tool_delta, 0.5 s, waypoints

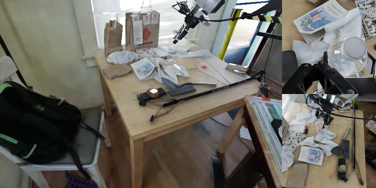R 210 354 948, -54 84 11, 20 0 98, 62. Camera 571, 1 63 77, 100 -2 0

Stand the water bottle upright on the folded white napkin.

R478519531499503500461
